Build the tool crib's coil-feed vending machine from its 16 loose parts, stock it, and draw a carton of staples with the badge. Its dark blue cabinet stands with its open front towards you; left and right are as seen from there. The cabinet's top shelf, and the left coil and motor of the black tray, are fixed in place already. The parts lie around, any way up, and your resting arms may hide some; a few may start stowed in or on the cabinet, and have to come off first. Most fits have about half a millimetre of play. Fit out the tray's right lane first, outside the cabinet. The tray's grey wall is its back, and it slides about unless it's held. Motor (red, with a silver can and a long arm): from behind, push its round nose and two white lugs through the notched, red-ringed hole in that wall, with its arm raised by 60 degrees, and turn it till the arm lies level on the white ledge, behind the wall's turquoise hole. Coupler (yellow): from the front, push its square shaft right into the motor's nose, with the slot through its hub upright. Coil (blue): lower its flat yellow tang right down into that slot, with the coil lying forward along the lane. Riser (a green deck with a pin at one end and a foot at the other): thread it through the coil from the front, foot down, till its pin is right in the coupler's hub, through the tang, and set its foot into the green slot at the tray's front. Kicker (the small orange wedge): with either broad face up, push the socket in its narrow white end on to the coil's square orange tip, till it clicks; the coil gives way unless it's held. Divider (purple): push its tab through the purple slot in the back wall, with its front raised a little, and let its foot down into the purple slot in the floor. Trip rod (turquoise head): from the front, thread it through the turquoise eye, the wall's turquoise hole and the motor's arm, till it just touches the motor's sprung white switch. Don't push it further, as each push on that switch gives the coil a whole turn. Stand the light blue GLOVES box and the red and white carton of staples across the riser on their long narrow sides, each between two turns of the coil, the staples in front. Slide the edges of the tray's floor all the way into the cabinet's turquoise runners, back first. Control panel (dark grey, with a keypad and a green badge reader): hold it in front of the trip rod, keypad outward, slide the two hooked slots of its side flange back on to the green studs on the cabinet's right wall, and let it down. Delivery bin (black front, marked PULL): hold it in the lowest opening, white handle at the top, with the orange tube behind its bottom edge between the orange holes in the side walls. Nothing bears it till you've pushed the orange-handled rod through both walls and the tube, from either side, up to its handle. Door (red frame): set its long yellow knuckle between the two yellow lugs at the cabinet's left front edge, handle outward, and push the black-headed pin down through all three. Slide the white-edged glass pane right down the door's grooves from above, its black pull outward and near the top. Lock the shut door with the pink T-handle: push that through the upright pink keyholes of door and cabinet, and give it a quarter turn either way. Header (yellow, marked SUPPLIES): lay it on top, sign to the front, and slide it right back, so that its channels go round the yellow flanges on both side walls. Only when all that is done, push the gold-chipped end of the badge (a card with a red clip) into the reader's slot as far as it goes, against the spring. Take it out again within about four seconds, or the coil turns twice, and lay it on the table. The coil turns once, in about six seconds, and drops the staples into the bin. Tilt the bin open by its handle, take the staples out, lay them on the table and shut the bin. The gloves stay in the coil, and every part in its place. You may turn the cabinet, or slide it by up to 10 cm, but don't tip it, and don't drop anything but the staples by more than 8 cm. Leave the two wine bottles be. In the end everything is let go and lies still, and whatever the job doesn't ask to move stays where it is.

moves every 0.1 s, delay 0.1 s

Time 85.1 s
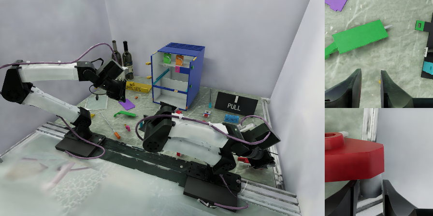C536 R605650361570561536569429485020 L452627442533568566591496459017

hold
R499488500 L504502499494495499500
R499476500 L508505498488491497500
R497474515502494504490 L511507497482486495500
R497475530504488506490 L514507495478484493500
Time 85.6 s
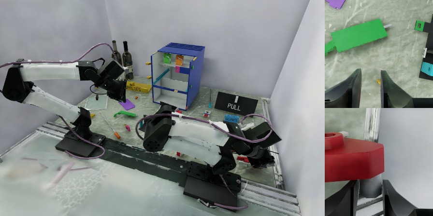C536 R604648361569563536571431485020 L452628442530571564593494463017

R492485544506483511490 L514506492477483492500
R489491547506482513490 L515504490477483491500
R493491533505488509490 L511502491482487492500
R493488533505489507490 L511503491482487493500
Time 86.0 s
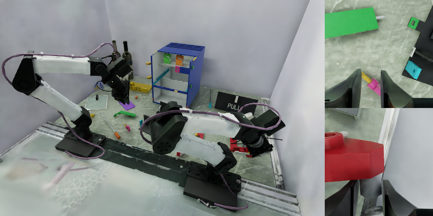C536 R601645373552570549581442496020 L456631442524581554597484481017

R491487536505488508490 L510503491481487493500
R492487534505488506490 L510501492484489494500
R489488536505488508490 L511503492483488494500
R486489537504488509490 L511503490482487494500
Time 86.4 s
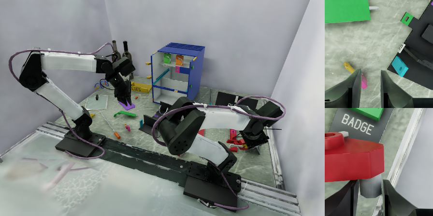C536 R598644382538574555587451506020 L458633442522587544597478496017

R486487535505488507490 L510501492484489495500
R484488537504487509490 L511502492483488495500
R481490537503487510490 L511502491482487494500
R481490535503488509490 L510501492483489495500
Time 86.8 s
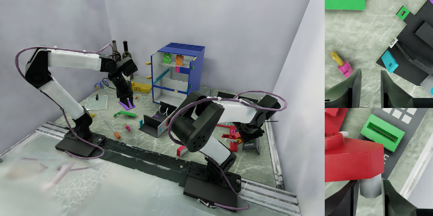C536 R593644390523578558590461517020 L461635441521591535596475510017

R477491538503487510490 L510502492482488495500
R474492536502487511490 L511501491482488494500
R475489534503488509490 L511501491483489495500
R472490535502487510490 L511501491482488494500
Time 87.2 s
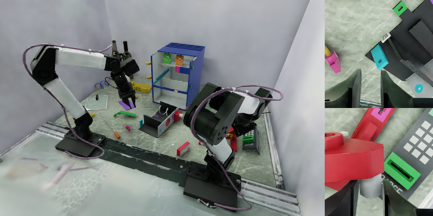C536 R587645400506582557591472531020 L463637440521595524593473525017

R468492534501487511490 L512501491481487494500
R468492532500488511490 L511500491483488495500
R465494532500488511490 L512500491482488495500
R462494530499488511490 L512499490482488495500
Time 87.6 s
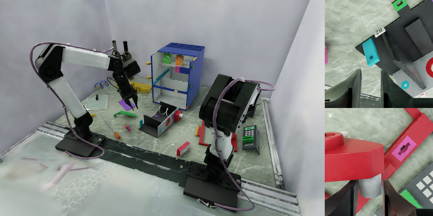C536 R578645409491584553588482543020 L465639440522597514589474539017

R462494528499488511490 L511499491482488495500
R459495527497488511490 L511500491482488495500
R457496525497488511490 L512499491481487494500
R455497523496488511490 L513499492482488494500
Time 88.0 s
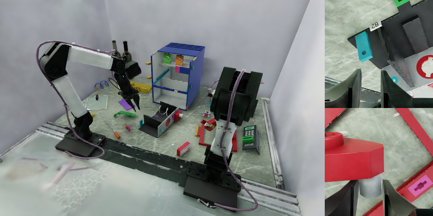C536 R568647417477586546583493555020 L467641439524597503583478552017

R453498520495488511490 L513499492482487494500
R452499518494488511490 L514499492482488494500
R450499517494488511490 L515499493482487494500
R448500513493488510490 L515500493482487493500
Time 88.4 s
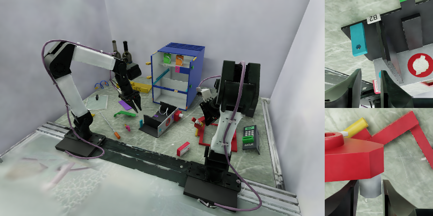C536 R556649423466587534576504565020 L469642438528596493575483564017

R448500510493489510490 L515500493481487493500
R450499507493490509490 L514500493482488493500
R462497505495493508490 L510501492484491495500
R467496502496494507490 L508501491486492496500
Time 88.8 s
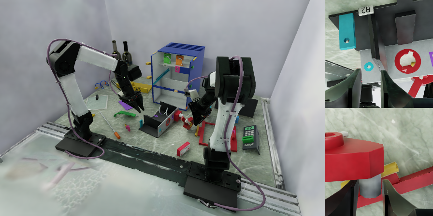C536 R542653426458588521567514573020 L473643438534593485567488574017

R471495501497495506490 L506502490487493497500
R471495500497494506490 L505502490487493497500
R472495500497494506490 L504503490487494498500
R476495500497495506490 L503503491488495498500
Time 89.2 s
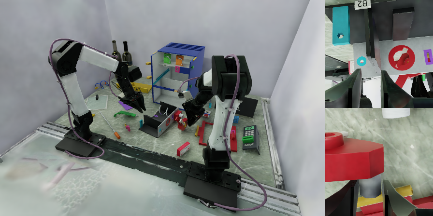C536 R535654426456588515563519576020 L475643438537591481562491578017

R480494500498496506490 L503502491489496498500
R481493500498497506490 L502502491490496498500
R481493499499497506490 L502502491490496498500
R481492499499497506490 L502502491490496498500
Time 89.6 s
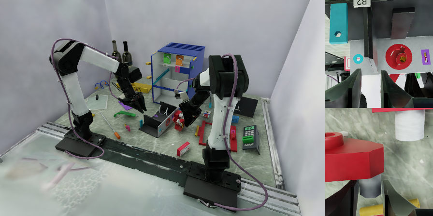C536 R532655426455588511561522577020 L476644437539589478559494580017

R481493499499496505490 L502502491490496499500
R484492500499497505490 L501501491491497499500
R487491500500498505490 L500501491492498499500
R490491499500498505490 L500501491492499499500
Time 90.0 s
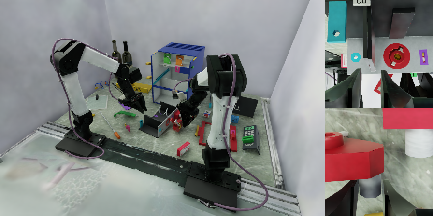C536 R529656426454588508559523577020 L476644437540589477557495582017

R491491499500498505490 L499501491493499499500
R491490499500498505490 L499501493494499500500
R491490499501498505490 L499500494496499500500
R492492500501498505490 L499499497
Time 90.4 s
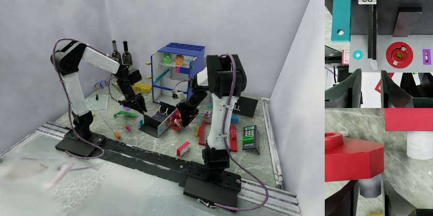C536 R528655426453588508559524577020 L476644436542587474556498583017

R494494499501499503490 L499500498
R496495500 L498500499
R498495501 L498500499
R499496501 L498500499
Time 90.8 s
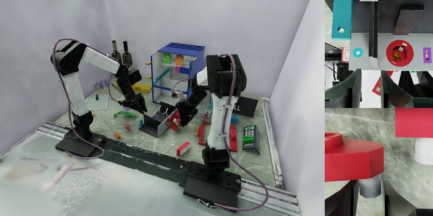C536 R527655426450587507557527578020 L476644435542586473556499583017

R500496502
R501497502
R501498502
hold
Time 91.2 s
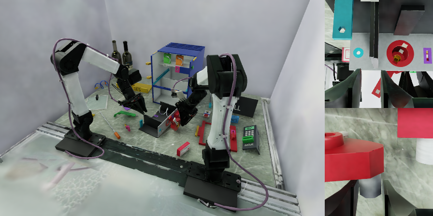C536 R526654426450586508557526578020 L476644435542586472556500583017

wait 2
L504508500
L507514499
L509518498
L509515500
L511511500503500498500
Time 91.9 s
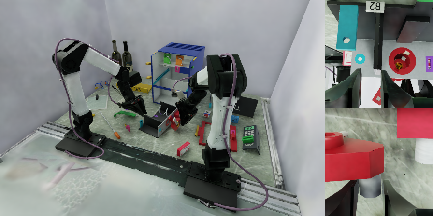C536 R526653426450586508557526578020 L476647435541586471555502584017

L510512499503500498500
L510513499
L509510501
L509509501
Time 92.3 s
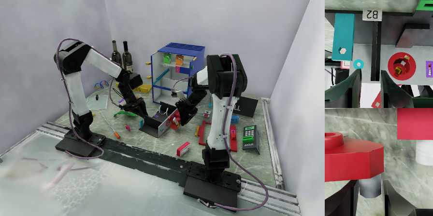C536 R526653426450586508557526578020 L477650434542586471554502584017

L510508500503501499500
L510509499
L509509499
L507507501
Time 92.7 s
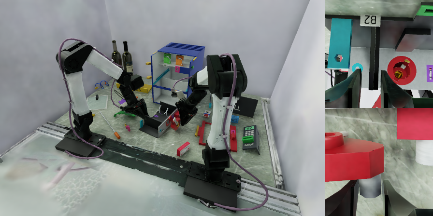C536 R526653426450586508557526578020 L479652433542586471555502584017

L506505502
L505504502
L505504501
L504504501
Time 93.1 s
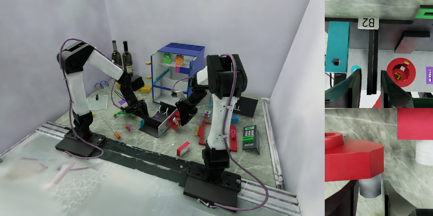C536 R526653426450586508557526578020 L479652433542586471554501584017

L504504501
L504503501
L503502501
L502500501
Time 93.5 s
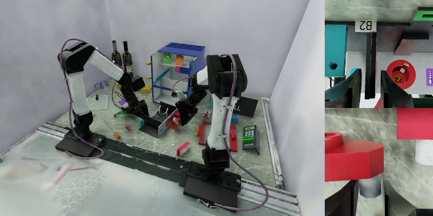C536 R526653426450586508557526578020 L480653433542586472555500583017

hold
hold
hold
hold
L500500500500500500483
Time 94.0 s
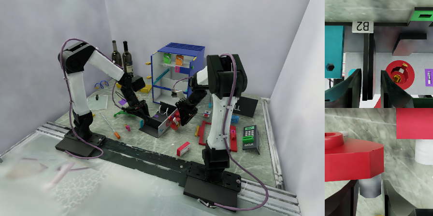C536 R526654426450586508557526578020 L480654434542587473555499584017

L500500500500500500483
L500499500500500500490
L500499500500500500493
L500499500500500500493
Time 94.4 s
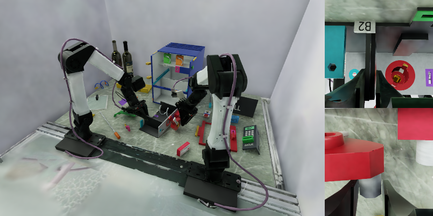C536 R526653426450586508557526578020 L480654434542587473555499584008

L500500500500500500493
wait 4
L500502500
L500503500
L500504500
L500503500
L500503500
L500504500
L500503500
L500503500
L500503500
L500503500
R497501502 L500503500
R496503504500499501490 L500503500
R494504506 L500503500
R492505506 L500503500
R490505505 L500503500
R490504503500498501490 L500503500
